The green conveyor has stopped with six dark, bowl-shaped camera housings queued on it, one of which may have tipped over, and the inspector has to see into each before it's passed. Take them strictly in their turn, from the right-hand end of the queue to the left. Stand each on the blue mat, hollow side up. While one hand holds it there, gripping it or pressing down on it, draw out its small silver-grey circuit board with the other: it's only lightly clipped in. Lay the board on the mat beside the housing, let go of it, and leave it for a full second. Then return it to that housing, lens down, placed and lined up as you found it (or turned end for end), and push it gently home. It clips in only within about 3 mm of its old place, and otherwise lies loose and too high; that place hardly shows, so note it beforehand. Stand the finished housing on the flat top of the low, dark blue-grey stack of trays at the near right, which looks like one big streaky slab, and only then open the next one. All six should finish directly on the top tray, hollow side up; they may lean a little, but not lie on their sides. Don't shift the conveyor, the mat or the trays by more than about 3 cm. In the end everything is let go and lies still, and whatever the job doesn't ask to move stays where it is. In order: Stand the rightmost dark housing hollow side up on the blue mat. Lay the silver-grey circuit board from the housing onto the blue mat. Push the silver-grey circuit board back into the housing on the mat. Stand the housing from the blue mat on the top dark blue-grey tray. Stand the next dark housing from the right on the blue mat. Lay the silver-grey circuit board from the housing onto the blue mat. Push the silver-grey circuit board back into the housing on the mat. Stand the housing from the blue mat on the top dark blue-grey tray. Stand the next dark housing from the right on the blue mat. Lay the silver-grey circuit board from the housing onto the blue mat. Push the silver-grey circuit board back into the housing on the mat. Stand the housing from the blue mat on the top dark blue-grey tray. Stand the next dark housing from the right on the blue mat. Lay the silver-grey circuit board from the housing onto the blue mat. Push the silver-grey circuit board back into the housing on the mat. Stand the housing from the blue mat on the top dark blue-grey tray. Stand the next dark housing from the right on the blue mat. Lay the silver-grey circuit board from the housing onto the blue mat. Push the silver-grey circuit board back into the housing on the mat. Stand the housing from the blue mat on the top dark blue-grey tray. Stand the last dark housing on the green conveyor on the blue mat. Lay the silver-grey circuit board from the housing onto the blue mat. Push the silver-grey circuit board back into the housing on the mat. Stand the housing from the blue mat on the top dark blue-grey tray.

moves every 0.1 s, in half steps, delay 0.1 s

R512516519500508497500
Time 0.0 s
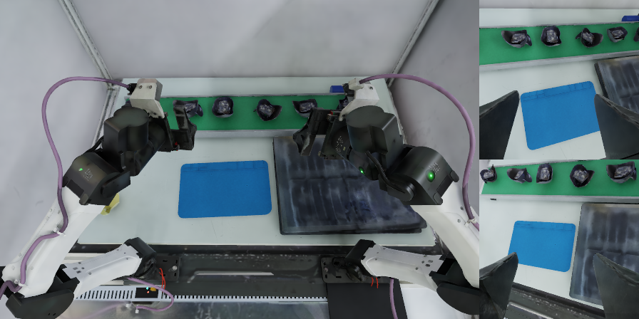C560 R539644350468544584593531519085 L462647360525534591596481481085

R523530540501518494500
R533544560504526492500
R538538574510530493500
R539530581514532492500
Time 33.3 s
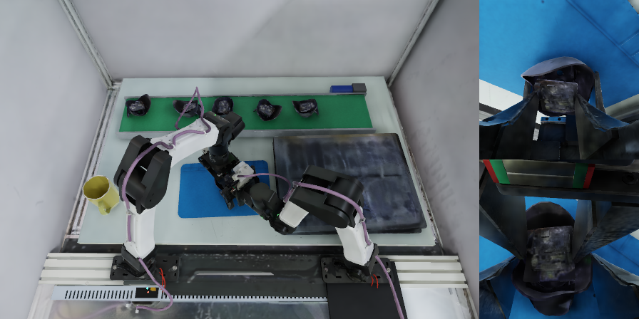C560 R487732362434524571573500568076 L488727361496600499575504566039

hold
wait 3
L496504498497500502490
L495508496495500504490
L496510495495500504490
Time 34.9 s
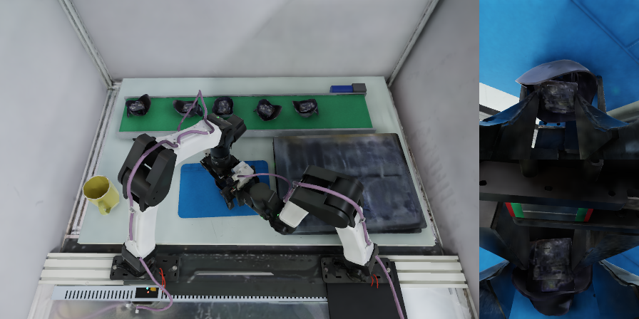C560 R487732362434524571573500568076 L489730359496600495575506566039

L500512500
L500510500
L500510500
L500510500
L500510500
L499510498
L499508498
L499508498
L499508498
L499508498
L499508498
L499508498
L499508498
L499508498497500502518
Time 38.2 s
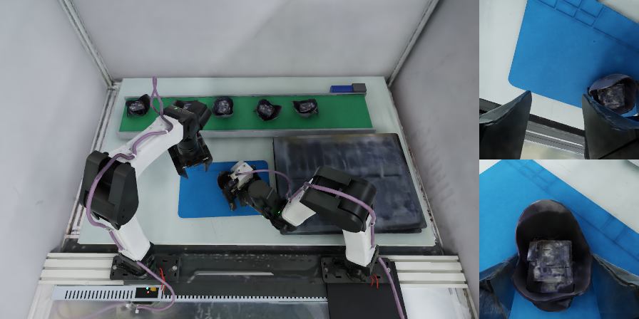C560 R489733361436533569573497568075 L461714363490599514590503544056

R483444510510500517490 L405438544543534507500
R484444512510500517490 L405438544543534507500
R481444512510500517490 L408436544543534510500
R481446512512500519490 L409436546543534510500
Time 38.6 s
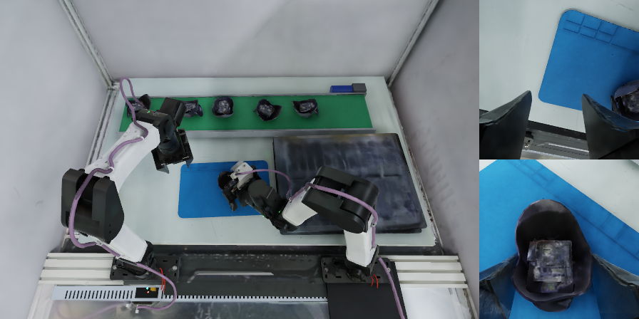C560 R490732361436534569573497568075 L447710366491596526595500532056

R481452512510500517490 L409434546544534509500
R483462510511500514490 L413436544543534507500
R486468511510500513490 L413434544543536507500
R487472510508500511490 L417432546544536509500
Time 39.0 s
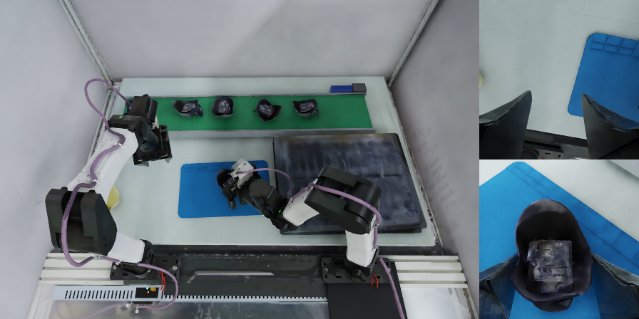C560 R489729361435529570573498568075 L431705369492592539598500520056

R490480507506500508490 L442440539539532508500
R494458505502506503490 L470450533532524506500
R498436504501510502490 L493456528528518504500
R498422504500514500490 L499460526524512502500
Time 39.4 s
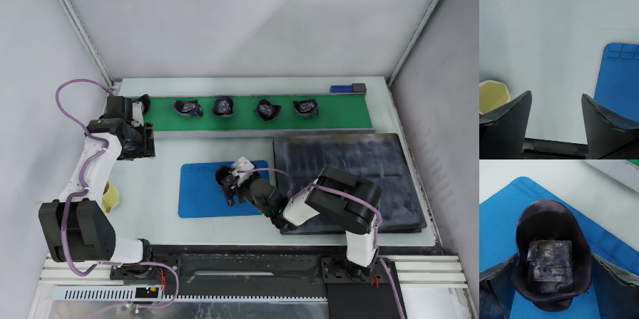C560 R488725362435525571574499568075 L424703371494589546599501511056

R516418508499520498490 L500460523523508500500
R533438507494526495490 L497458522523506500500
R556458508489530488490 L498462521521504502500
R575482513488534487490 L496472515516502501500
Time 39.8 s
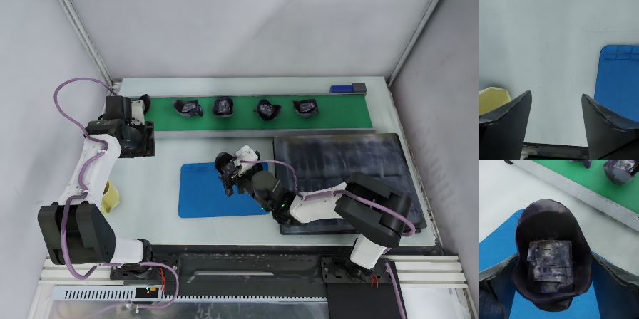C560 R491707364441519579580500560075 L424700373496585552600500506056

R586498518489534488490 L496486511508500501500
R598514521489534488490 L496496505
R584532514488528487490
R592546513485528486490
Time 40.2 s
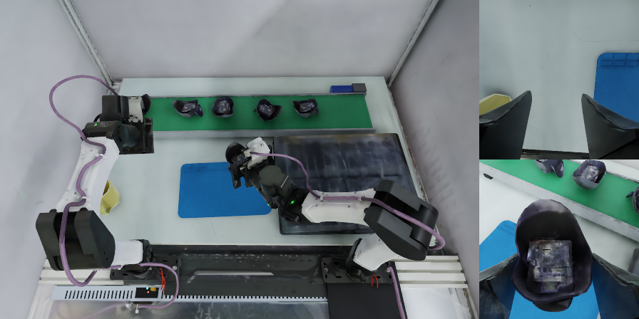C560 R499700367451517585587501550075 L424698374496583556600501506056

R596550510486528488490
R608550514486530488490
R590544510487526490490
R587538509488526491490
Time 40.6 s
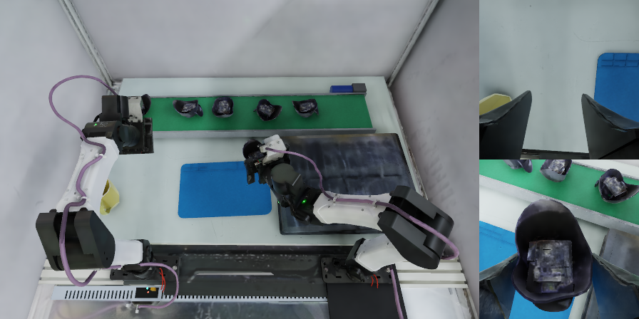C560 R512701370463519591592500538075 L424698374496583556600501506056

R589540508488526491490
R606546510487530490490
R589544508487526490490
R586542508486524491490
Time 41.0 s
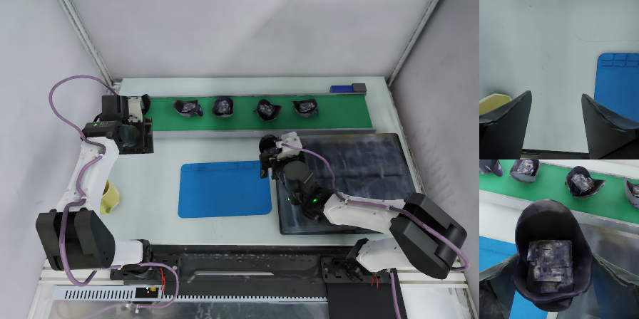C560 R524700373474519595596501526075 L424698374496583556600501506056

R588544506486524491490
R604548509486528491490
R584546502486524491490
R581546501484522492490
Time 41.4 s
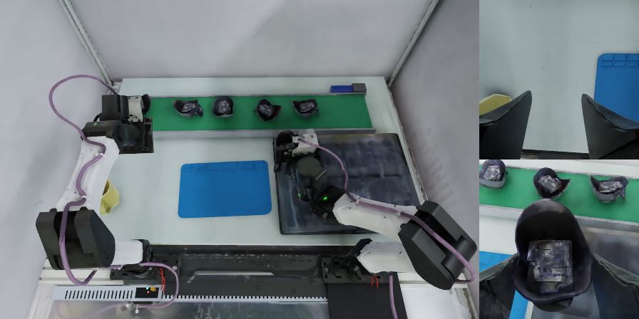C560 R536700376486518597599501514075 L424698374496583556600501506056

R582544503484524492490
R600546507484528492490
R581546501484522492490
R577548499482520493490
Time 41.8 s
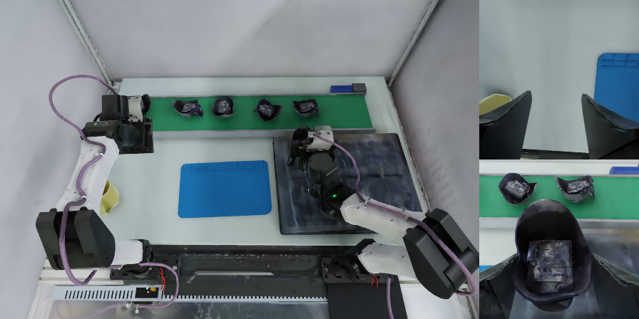C560 R549700379499518598600501501075 L424698374496583555600501506056

R578548501482520493490
R594548504482524493490
R573548500484518495490
R569548498484516495490
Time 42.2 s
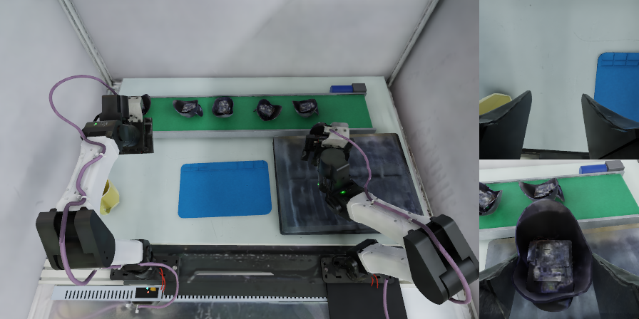C560 R562700382512518598599501487075 L424698374496583555600501506056

R570546500484516495490
R586544505485520496490
R567542502485516496490
R564542505485514496490
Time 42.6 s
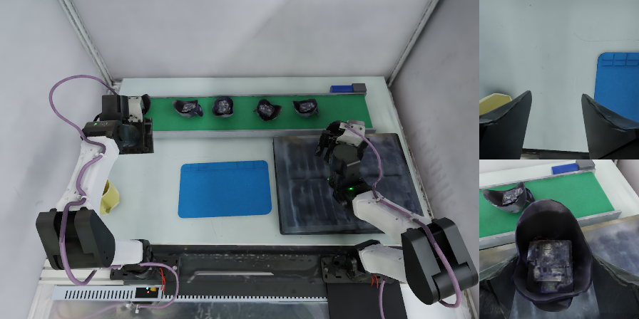C560 R575700384525519595597502475075 L424698374496583555600501506056

R563540507485514496490
R581538514486520498490
R564530512488516497490
R559520518492514499490
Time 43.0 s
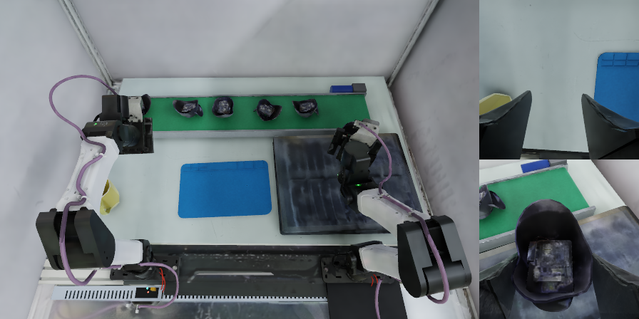C560 R589705384538523590592500461075 L424698374496583555600501506056

R561508524494514499490
R579502531497520500490
R565502526497516500490
R561506524497514500490
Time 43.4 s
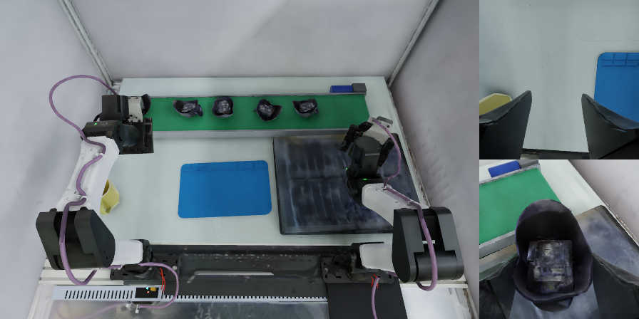C560 R598705386546524585588499453075 L424698374496583555600501506056

R565510526496516501490
R582510528494520499490
R565510526494516499490
R548526521497514500490
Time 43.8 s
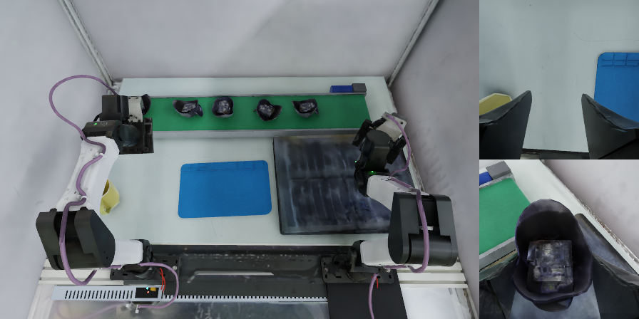C560 R610706388555524580582499443075 L424698374496583555600501506056

R536540518497514500490
R536550518497516500490
R538546514497518500490
R533526510500516500490
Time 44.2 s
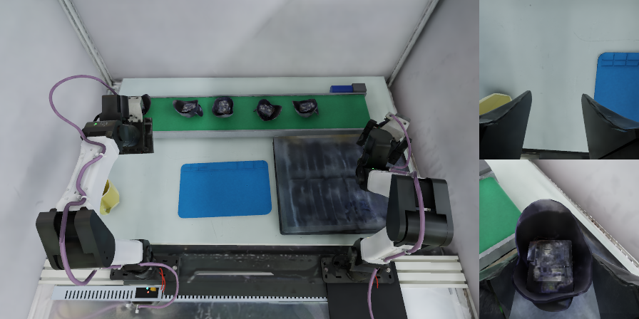C560 R615713390561526575578497438075 L424698374496583555600501506056

R524516509503512500490
R516514508503510500490
R510522507501506502490
R509530506500506503490
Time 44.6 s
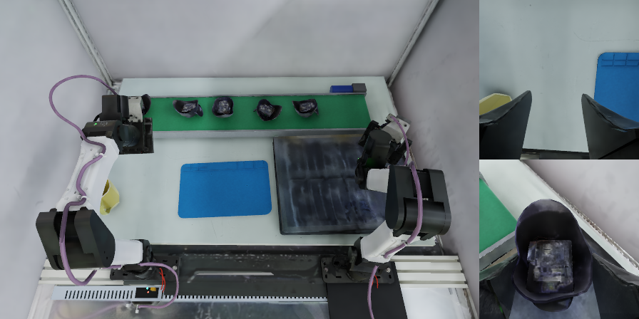C560 R617714391563524573576497435075 L424698374496583555600501506056

R507532502
R506534501498506501490
R506534498497506502490
R505532496497504502490
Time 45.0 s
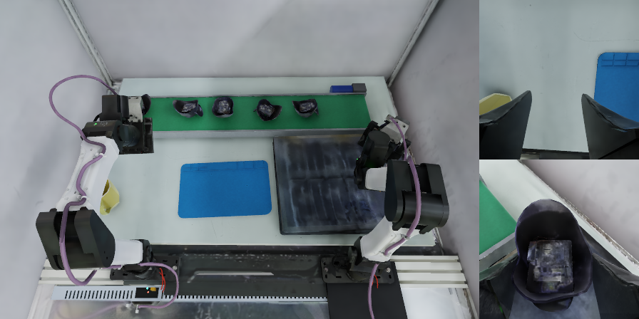C560 R618716392564523573576498435075 L424698374496583555600501506056

R502530493495504504490
R502526493495504504490
R503530490492504503490
R503532490491504504490
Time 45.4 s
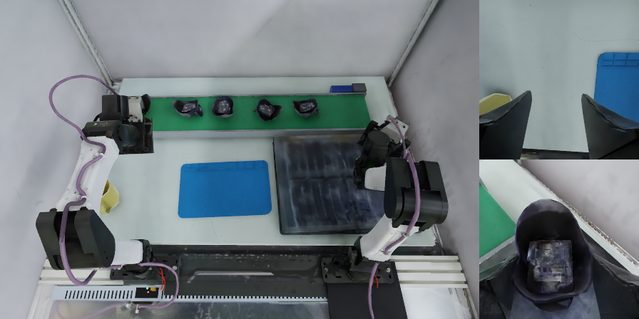C560 R618716393564521573575499434075 L424698374496583555600501506056

R503532490491502504490
R501530492491502504490
R501524492492502503490
R501518492494502502490
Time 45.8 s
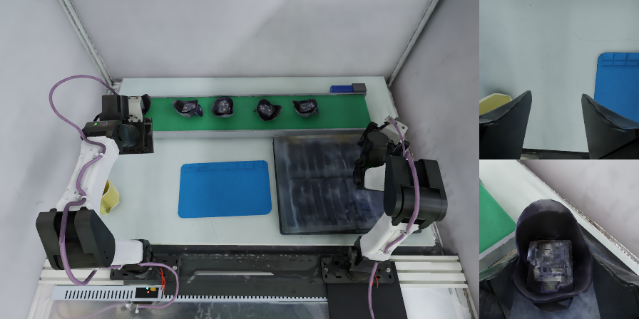C560 R618718393565523573575499434075 L424698374496583555600501506056

R501514492
R502510493
R501508494
R501508494
R501508494
R501508494
R501508494
R499508496
R499506496
R499506496
R499506496
R499506496
R499506496497500500514
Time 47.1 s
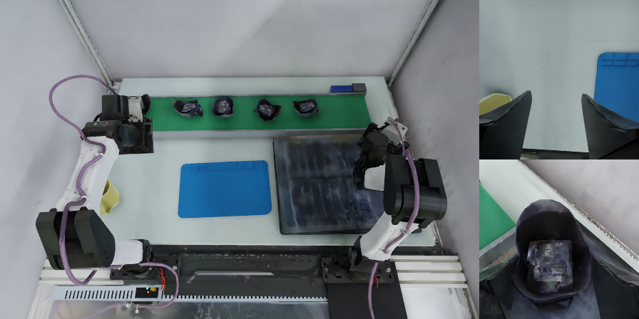C560 R618719392565524572574499433075 L424698374496583555600501506056

R499506496497500500510
R499504498497500500509
R500486510
R500484510506498498500
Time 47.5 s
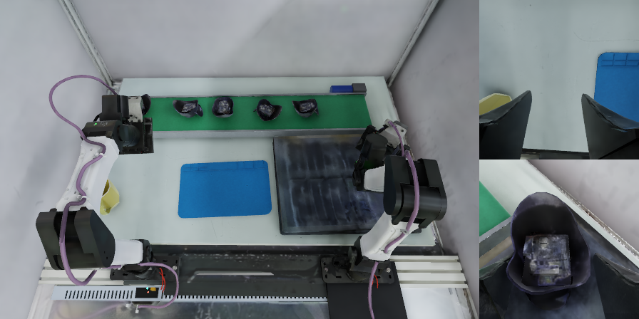C560 R618721390565527571574497433084 L424698374496583555600501506056

R500484510506498498500
R492462503507498500500
R485440494506498498500
R470404483504484495500
R458374474504472489500
R425382487498458484460
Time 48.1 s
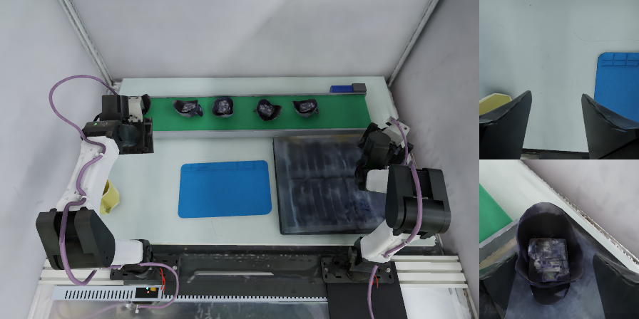C560 R618713388565525572574497433084 L424698374496583555600501506056

R394412500490446483460
R381470522481446482463
R386496538480450483490
R397494550488456484494
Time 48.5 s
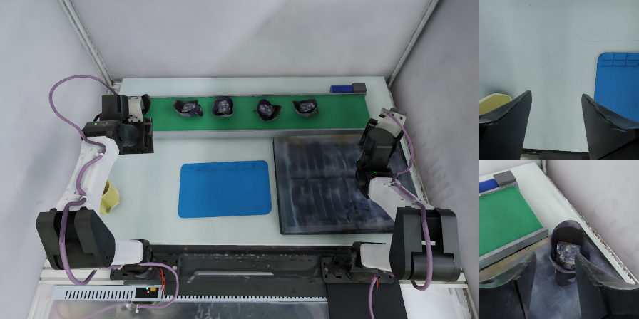C560 R605699387551521583586491450040 L424698374496583555600501506056

R402482559495458486500
R404474562499458486500
R403470564502458486500
R400470563505458486500
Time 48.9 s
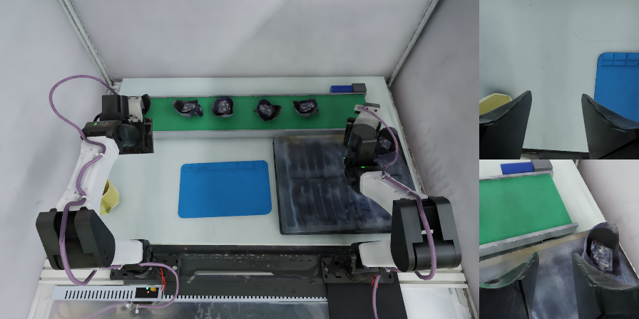C560 R592702393536526590593481468037 L424698374496583555600501506056

R398470564506458488500
R398466564507458490500
R395460567510458490500
R393456568510458490500
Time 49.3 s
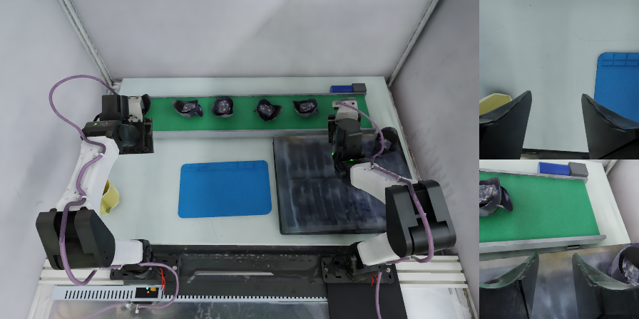C560 R580704400522529593595474485037 L424698374496583555600501506056

R392458566510458490500
R393460564510456490500
R391464562507456490500
R392466559506456491500
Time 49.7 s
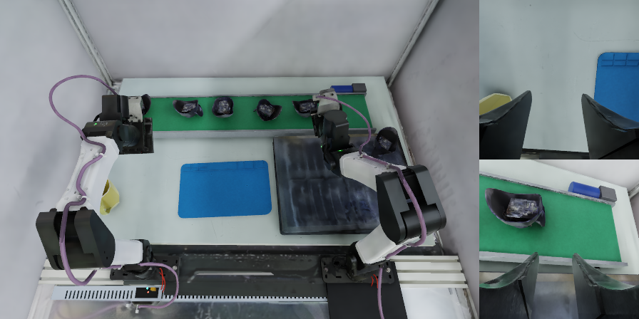C560 R565702409505529596595468504037 L424698374496583555600501506056

R392476559506456491500
R397486556504458489500
R406492548503460490500
R419490542504466492500
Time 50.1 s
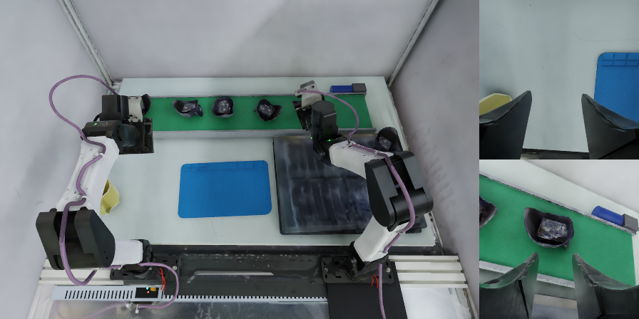C560 R554703416493530595592464518037 L424698374496583555600501506056

R438490534505470496500
R453492528506474498500
R462498523507478500500
R468496521508480501500
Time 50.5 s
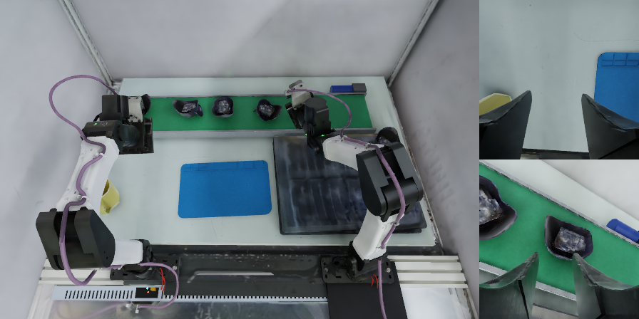C560 R548707419484533593588462529037 L424698374496583555600501506056

R470488523511482502500
R471478525514484502500
R475474526515486504500
R477474530515486504500
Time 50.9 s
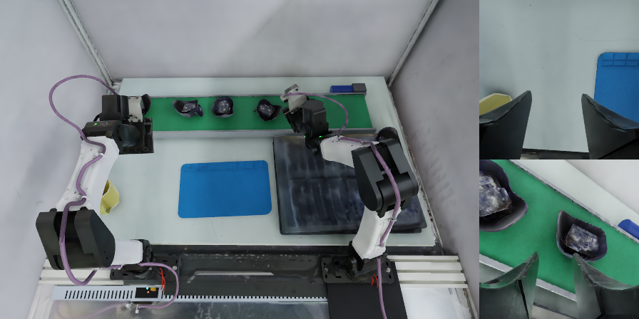C560 R547712419480537591585461534037 L424698374496583555600501506056

R479470528516488505500
R481464527516490505500
R482456526518492507500
R481452524518492507500
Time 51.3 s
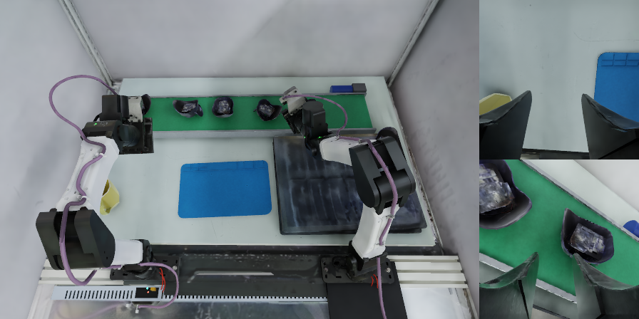C560 R546715420478538590584460537037 L424698374496583555600501506056

R481452524518492507500
R482454523518492507500
R484458522516494505500
R489472516511496504500
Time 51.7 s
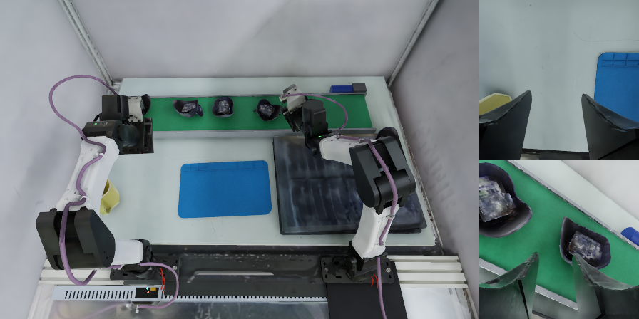C560 R545711422476534591584460537037 L424698374496583555600501506056

R496486508
hold
R502506499
R500506497
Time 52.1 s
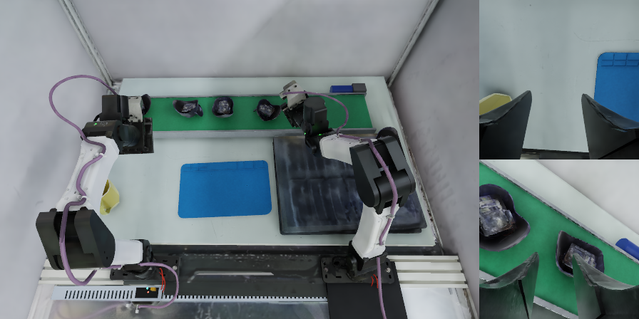C560 R544708423474529592584460536037 L424698374496583555600501506056

R500506497
R500504497
R500504497
R500504497
R500504497
R500504497
R500504497
R501510504
R502516509
R504520515
R506520518
R507512522
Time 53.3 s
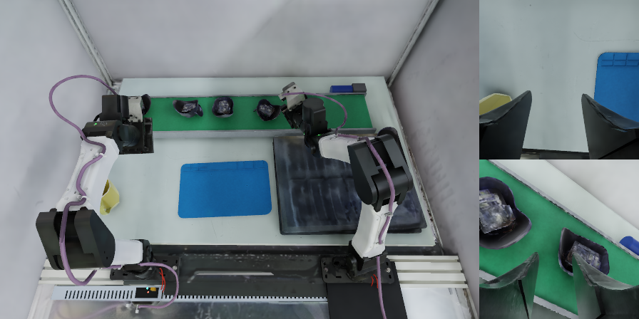C560 R544712424474532591584461537037 L424698374496583555600501506056

R505506524503500500500
R502502526
R502502526
R502504523506498501500
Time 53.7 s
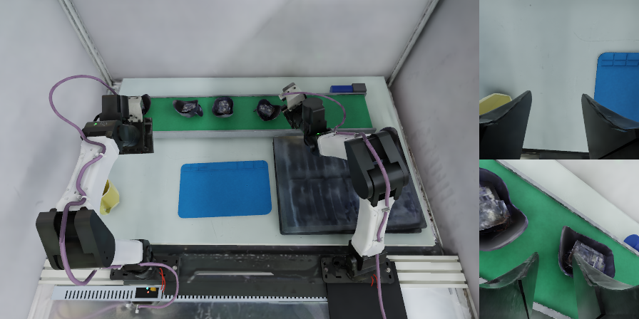C560 R545715426475533591584461538037 L424698374496583555600501506056

R504506525507498502500
R504506525507498502500
R502504526507498502500
R500496520507500502500
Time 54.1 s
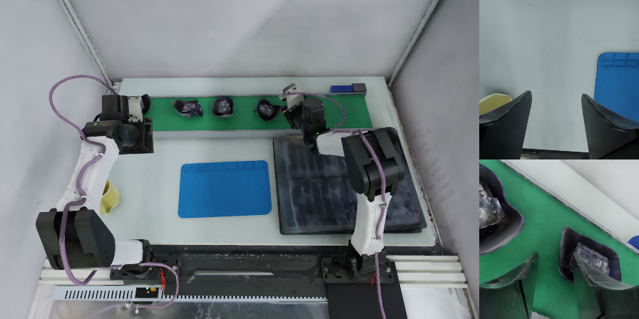C560 R545719429474534591584461538037 L424698374496583555600501506056

R499488516507500502500
R500486510506500501500
R500486510506500501500
R502488509506500501500
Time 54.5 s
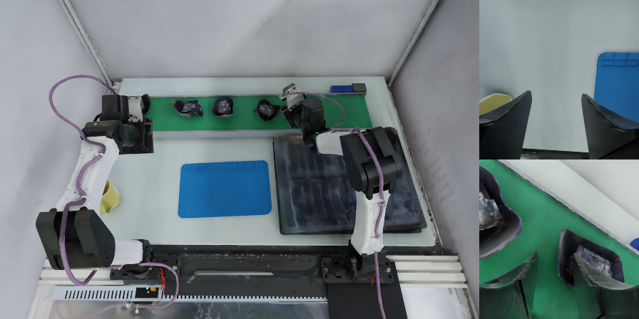C560 R545719430474533591584461538037 L424698374496583555600501506056

R500488507
R500490507506500501463
R501492504503500500463
R501496504503500500477
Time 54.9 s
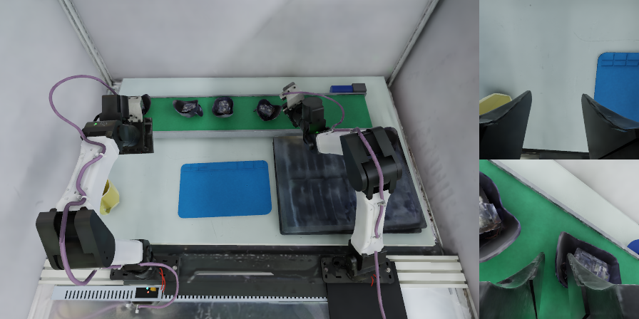C560 R545718431474531591584460537015 L424698374496583555600501506056

R502506499498500501493
R500506497498500501494
R500506497498500501494
R500492497
R500478497
R500464497
R500450497
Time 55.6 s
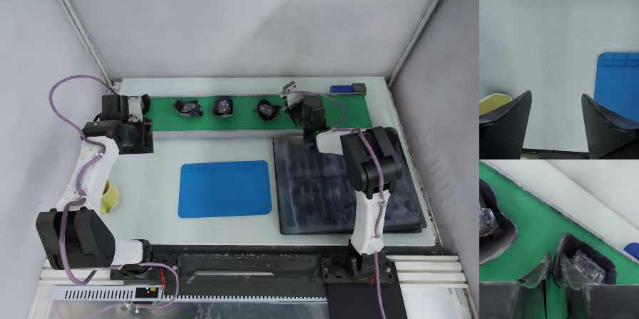C560 R545717431474530592584460537007 L424698374496583555600501506056

R500450497
R499452496
R500452497
R500456497
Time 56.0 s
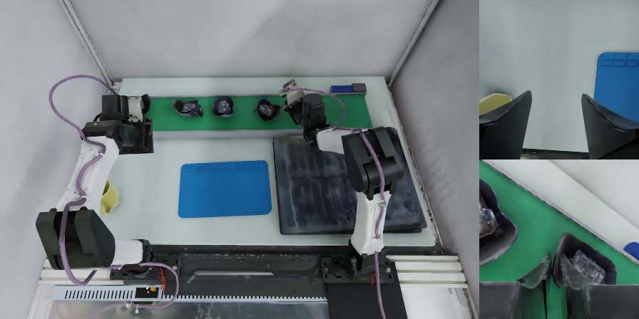C560 R545717431474533591583460538007 L424698374496583555600501506056

R500456497
R500454500
R500456500507500502494
R498468501
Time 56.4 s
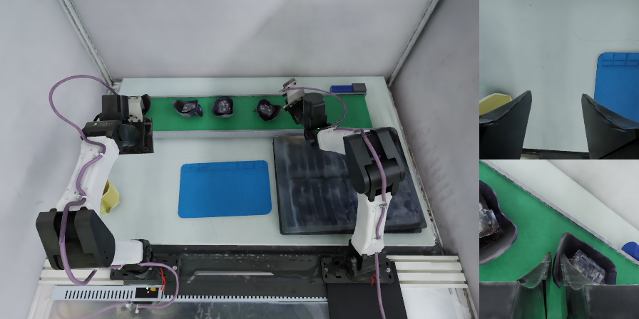C560 R545714431474532591583460538007 L424698374496583555600501506056

R500490500
R500508500
R499514498
R500512500
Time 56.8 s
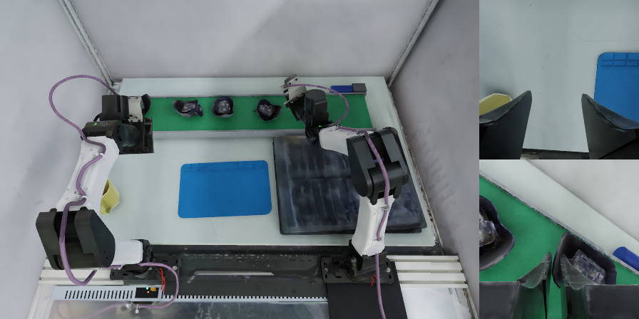C560 R545709431474530592584460537007 L424698374496583555600501506056

R500512500
R500512500
R500512500
R500512500
R500510500
R500510500
R500484500
R500460500499502498494
R475438476502504499494
R449416453504506499494
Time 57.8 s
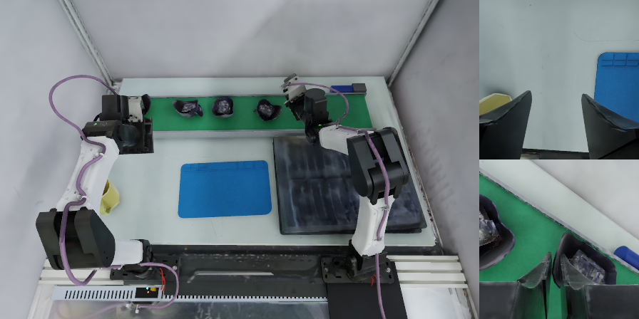C560 R545709431474532591584460538007 L424698374496583555600501506056

R434422432507508500494
R422436424508508501494
R432472421506510498494
R470506440499512496494
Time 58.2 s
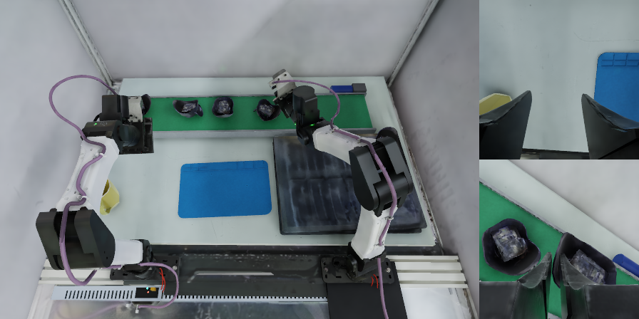C560 R533697424473527592584460537007 L424698374496583555600501506056

R475514441499514496494
R470502440503514498494
R456494428504514499494
R460486440507512500494
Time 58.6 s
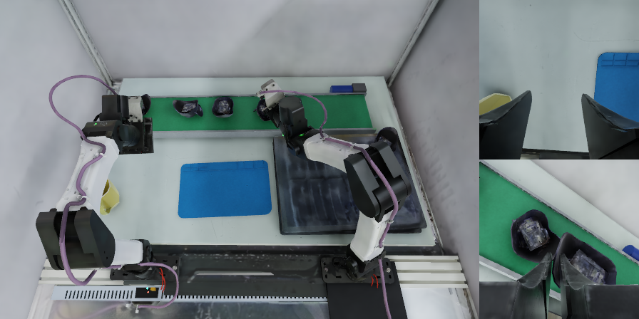C560 R526701416476530592584458535007 L424698374496583555600501506056

R461480442508512501494
R468482441508514501494
R462484433508516501494
R472484443508514501494
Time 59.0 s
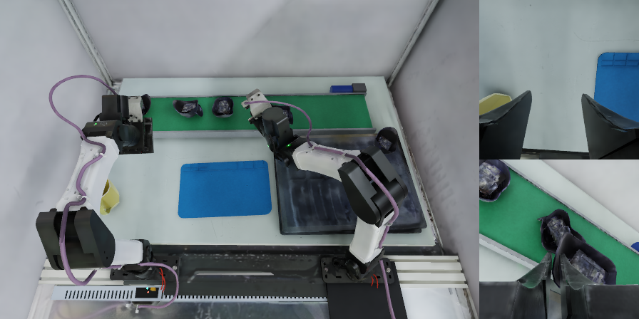C560 R516700407478528593584457533007 L424698374496583555600501506056

R465484441508512501494
R471486442508514501494
R462486433508516501494
R473488445508514501494
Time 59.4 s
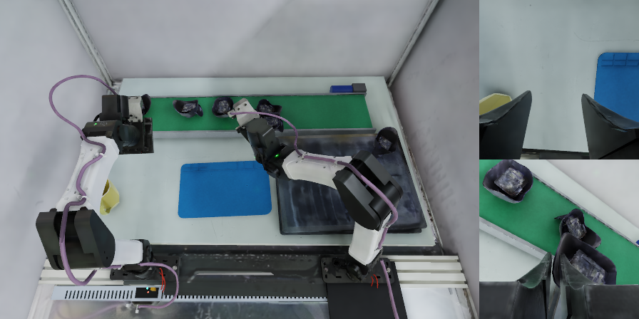C560 R507699399479526594585456531007 L424698374496583555600501506056

R469490443507512500494
R470492447507516500494
R460494440507516500494
R467496450504514499494
